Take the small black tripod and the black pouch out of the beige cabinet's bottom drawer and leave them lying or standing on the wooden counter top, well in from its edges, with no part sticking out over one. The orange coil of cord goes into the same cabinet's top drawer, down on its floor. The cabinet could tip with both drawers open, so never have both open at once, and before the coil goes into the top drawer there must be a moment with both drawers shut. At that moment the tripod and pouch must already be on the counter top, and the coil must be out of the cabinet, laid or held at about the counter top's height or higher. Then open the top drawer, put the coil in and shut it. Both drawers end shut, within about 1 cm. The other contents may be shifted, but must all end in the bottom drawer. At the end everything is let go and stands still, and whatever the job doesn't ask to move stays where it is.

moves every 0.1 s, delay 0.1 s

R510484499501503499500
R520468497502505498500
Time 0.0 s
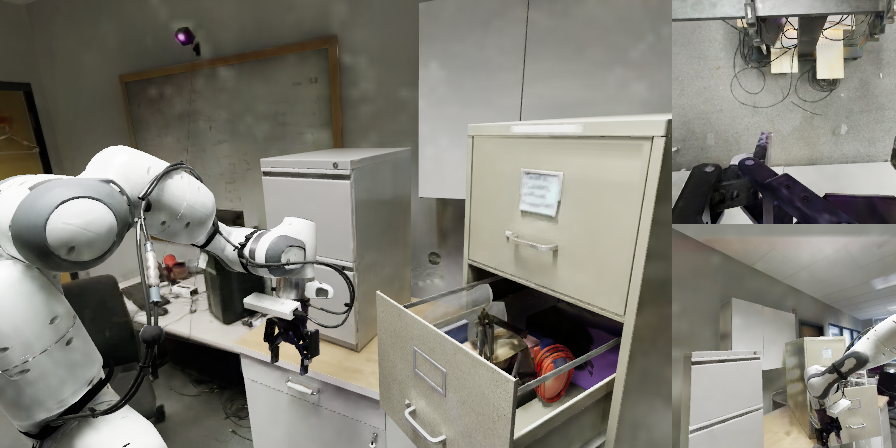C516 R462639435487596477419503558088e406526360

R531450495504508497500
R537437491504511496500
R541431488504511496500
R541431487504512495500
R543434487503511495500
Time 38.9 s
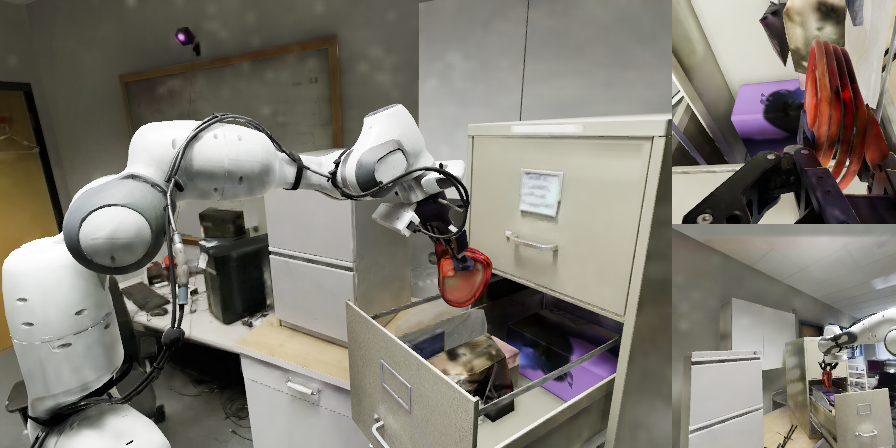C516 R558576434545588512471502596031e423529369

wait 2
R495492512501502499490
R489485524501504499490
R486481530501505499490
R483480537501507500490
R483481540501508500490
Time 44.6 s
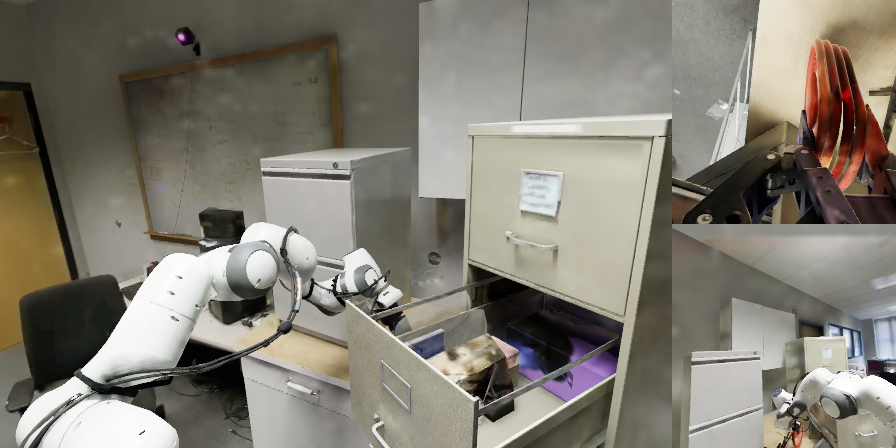C516 R547670493548585480534503594038e441572423

R505515498502502504520
R498506499501502504511
R491494503500501503500
R484480507
R477469509
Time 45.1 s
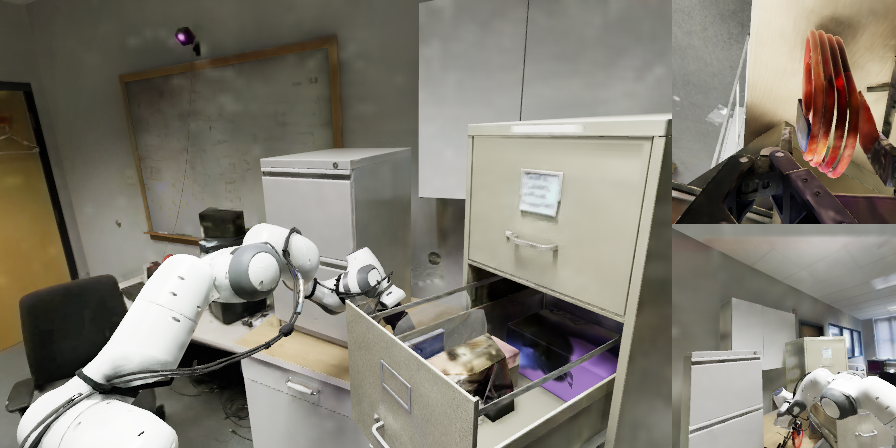C516 R548669494547586481536500593059e441571422

R475457505
R475449502498500503500
R478443498498500503500
R481441496498500503500
R484459494498500503500
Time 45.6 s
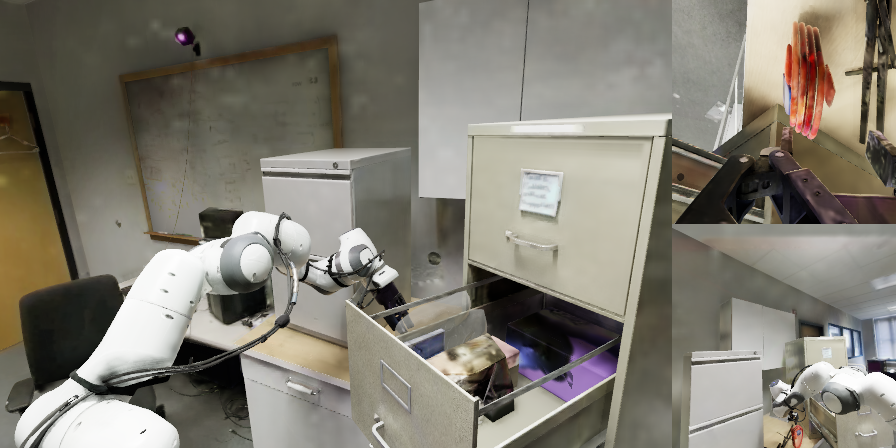C516 R544652498547586482536500593059e438566421

R487477493498499503500
R488494493497499503500
R489502493497499503500
R489504493497499502500
R489504494498499502500
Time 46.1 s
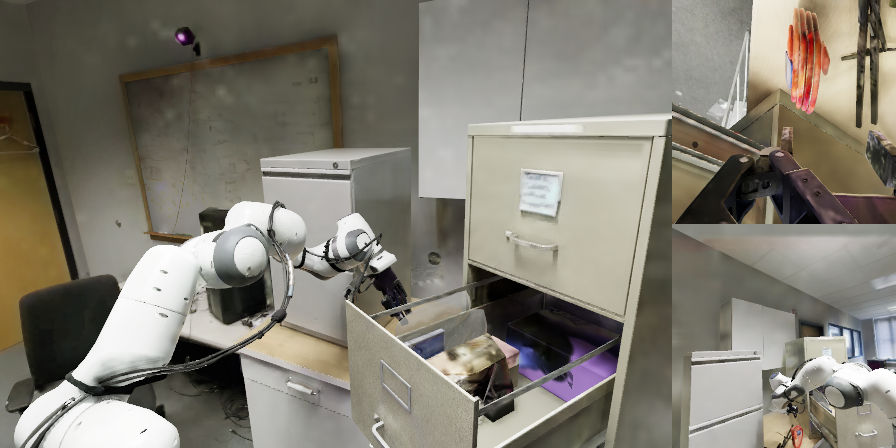C516 R543646497547586482536500593059e437563419

R490503495
R492501495
R495498495
R498496495
R499496496
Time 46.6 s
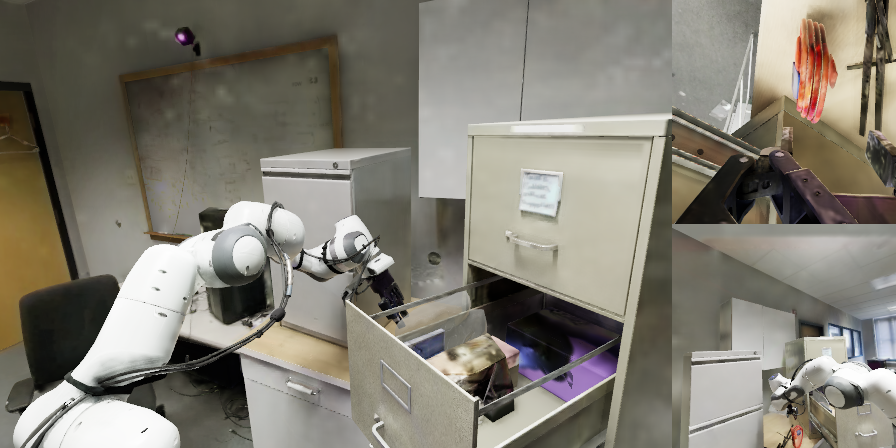C516 R540647497546587481535502593059e436562419

R500497498
hold
hold
R501502501
R502501502
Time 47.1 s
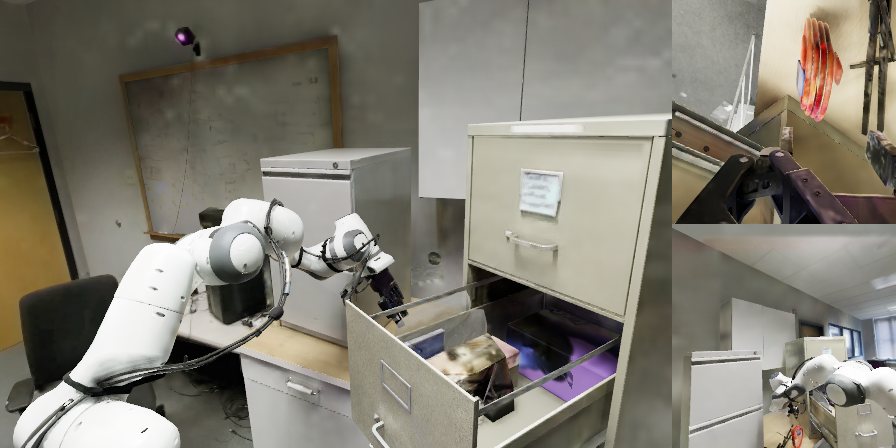C516 R540646496545587481535502593059e435559417

R502501502
R502501502
R502501502
R502501502
R502501502
R501482493500497501500
R500464484500493502500
R498444473500488503500
R495431464500486505500
R493426456501484506500
R492427452501484506500
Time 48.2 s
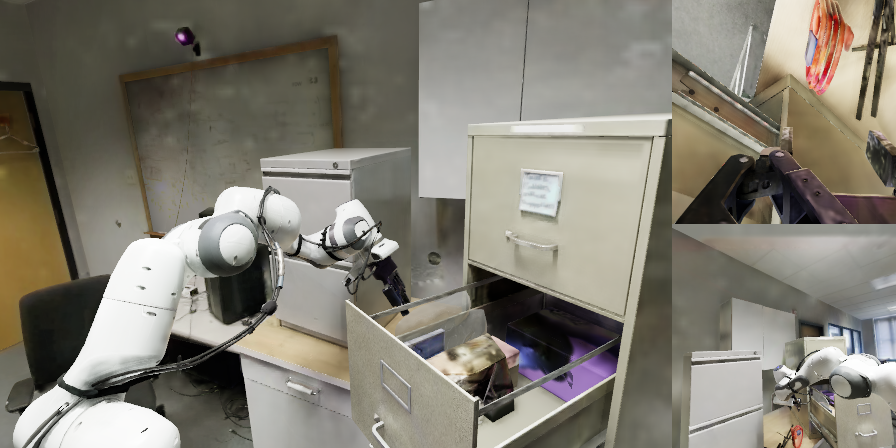C516 R542629489546588486524503597059e433551410

R493432447500483507500
R495437446500482507500
R499443444500482507500
R503447443500481507500
R507461446500483506500
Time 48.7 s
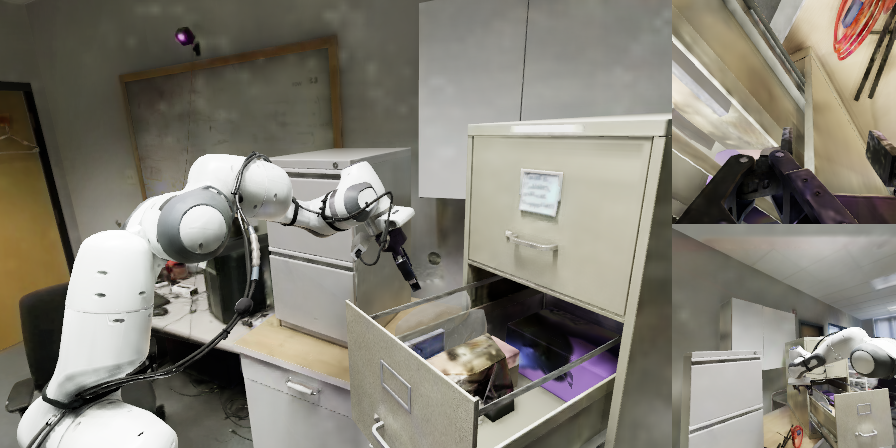C516 R545604471542591495503504600059e430538393

R509472450500485506500
R511482454500486505500
R507490468500489504500
R510495469500490503500
R513498468500489503500
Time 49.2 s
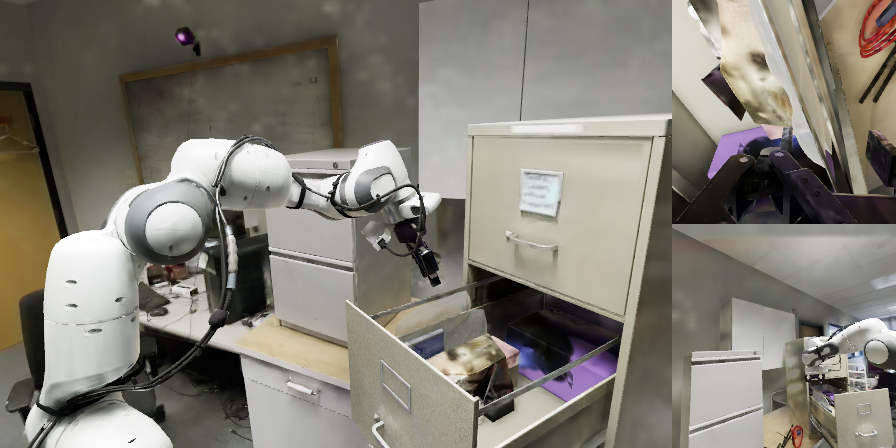C516 R551596453536593502486504599059e429533382

R518500463500488503500
R516499469501491501500
R519502468501491501500
R520506470501490501500
R523510467501488501500
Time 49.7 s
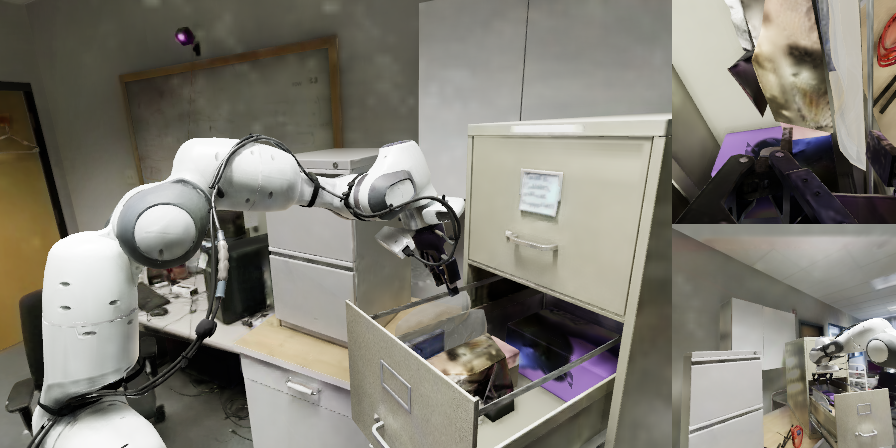C516 R557598441531595506474503596059e431533379

R521509473501491500500
R523515475501491500500
R525521478500491500500
R528527477500489501500
R525523482500492500500
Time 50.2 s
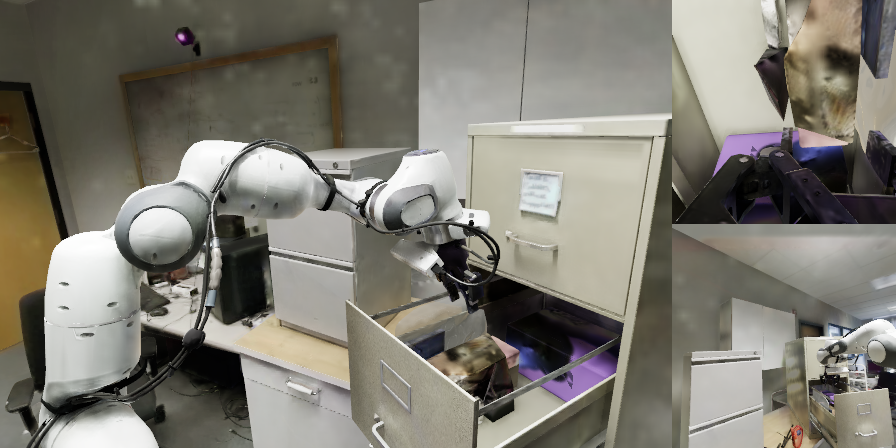C516 R563604431528596510464501593059e434534378

R527527483500492500488
R528529485500492500488
R528530486499491500490
R527526488499493499500
R525523493499494499492
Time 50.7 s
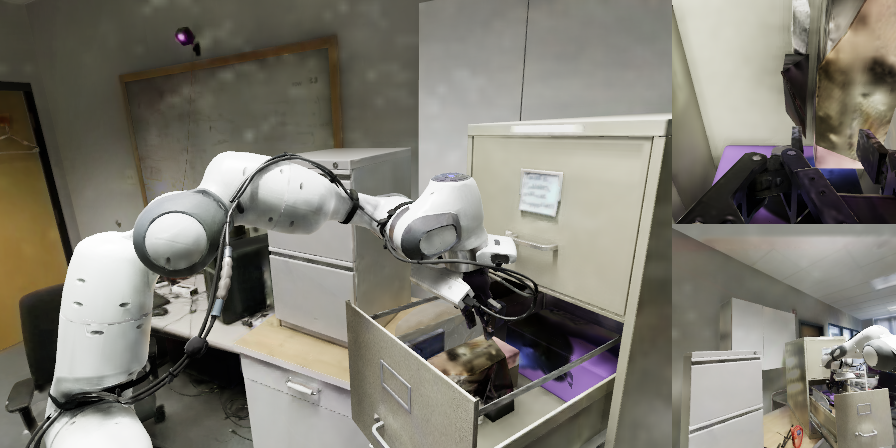C516 R569616423524596513455500589046e440537379

R523519499500496499492
R521516502500496499494
R520513503500497498500
R518510503500498498500
R517508503
